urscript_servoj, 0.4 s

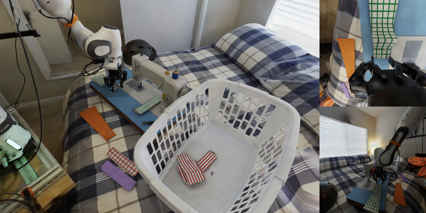R joints 8 29 -10 -125 11 149 85, 533 -20 108, -8 1 -100, 99 -7 -8, 57. Camera 91 -713 732, 55 45 -70, 65 -76 2
servoj([0.1425, 0.5053, -0.1696, -2.1839, 0.1854, 2.6058, 1.4891])
rq_move(85)

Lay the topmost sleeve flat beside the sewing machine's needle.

servoj([0.0907, 0.5629, -0.1310, -2.1599, 0.2281, 2.6463, 1.4247])
rq_move(118)
